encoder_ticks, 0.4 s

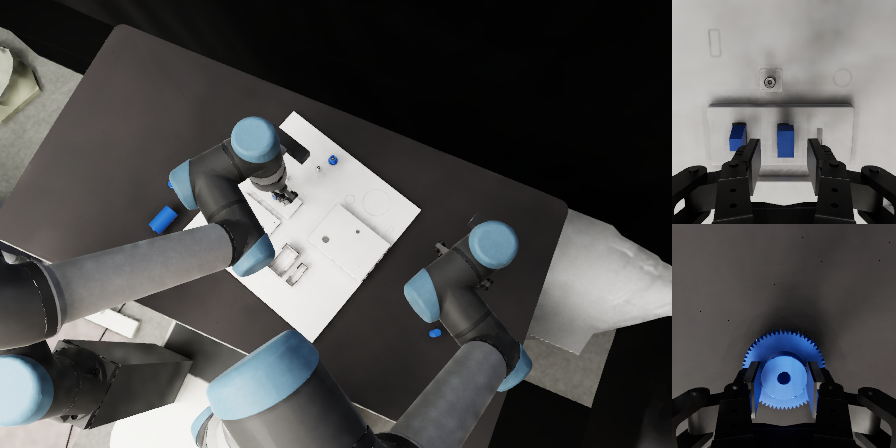R joints -210 -69 115 -135 -90 -13, 521 -400 48, 0 0 -100, -30 -95 0, 30. L joints -216 -66 108 -132 -90 -19, 535 25 54, 0 0 -100, -29 -96 0, 33. Camera 269 -231 1130, 22 9 -97, 39 -92 0
-345,1260,3353,510,1023,1899,30,-413,1298,3277,546,1026,1828,33

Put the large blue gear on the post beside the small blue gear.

-345,1260,3353,510,1023,1899,0,-412,1294,3272,549,1022,1829,33
